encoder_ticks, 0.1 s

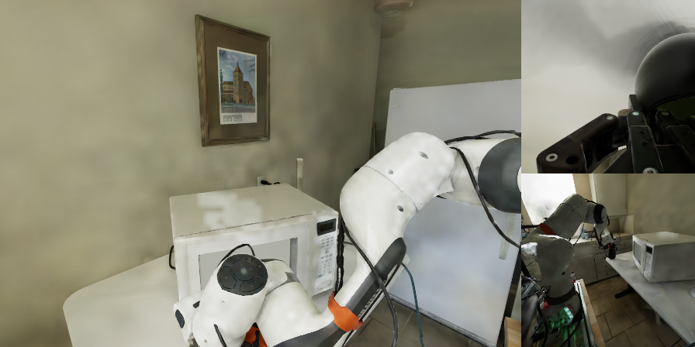R joints 35 51 11 -83 -42 149 30, 587 538 93, 39 7 -92, -64 74 -21, 8. Camera 221 721 624, 67 -71 -23, -73 -68 -1
2446,2623,2175,1103,1565,3738,2391,8

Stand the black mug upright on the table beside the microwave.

2459,2640,2161,1126,1549,3746,2406,0
